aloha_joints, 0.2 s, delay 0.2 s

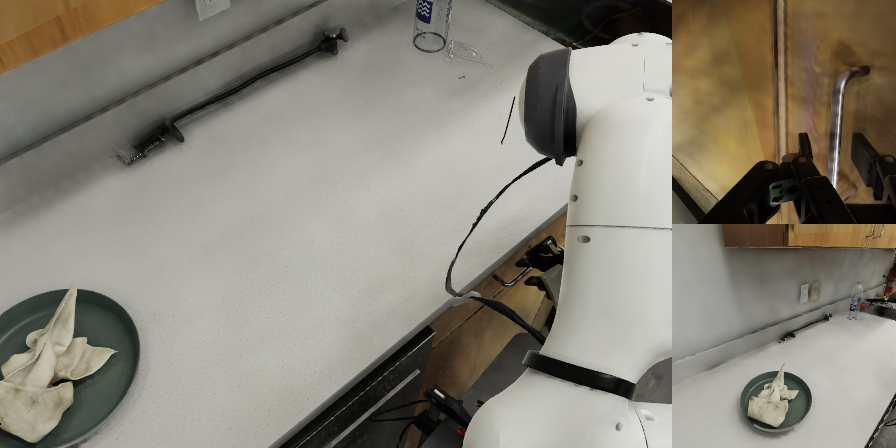R joints -53 52 -18 -120 111 127 -70, 266 -465 76, 69 -8 -72, 71 -8 70, 36. Camera 41 302 1113, 42 -46 -78, -74 -67 0
[-0.917, 0.914, -0.318, -2.092, 1.934, 2.220, -1.223, 0.40]

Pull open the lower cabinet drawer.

[-0.923, 0.910, -0.319, -2.093, 1.923, 2.209, -1.211, 0.00]
